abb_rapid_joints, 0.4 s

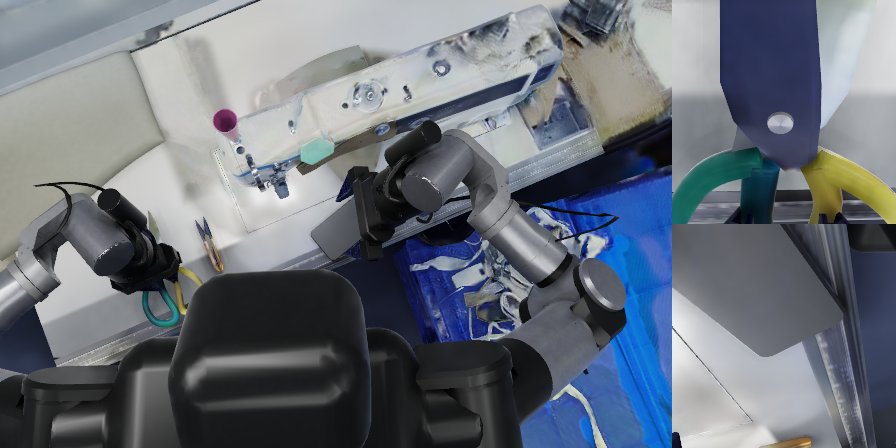R joints -27 -48 31 -112 -76 81 40, 256 -100 107, -14 43 -89, -99 -10 11, 96. L joints -17 63 -39 -119 66 83 21, 173 238 48, -20 -12 -97, 37 -93 3, 29. Camera 120 -81 1226, 12 0 -99, -6 -100 0
T_ROB_R: MoveAbsJ [-26.6,-47.9,30.6,-111.8,-75.6,81.3,40.4], vmax, fine, tool0;
T_ROB_R: g_MoveTo 95.9;
T_ROB_L: MoveAbsJ [-17.3,62.6,-39.1,-118.9,65.8,82.9,20.5], vmax, fine, tool0;
T_ROB_L: g_MoveTo 28.9;

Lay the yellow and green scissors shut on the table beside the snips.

T_ROB_R: MoveAbsJ [-31.4,-48.6,34.9,-107.6,-72.9,83.2,24.9], vmax, fine, tool0;
T_ROB_R: g_MoveTo 96.4;
T_ROB_L: MoveAbsJ [-17.9,59.5,-43.0,-113.7,61.3,81.4,24.4], vmax, fine, tool0;
T_ROB_L: g_MoveTo 0.0;
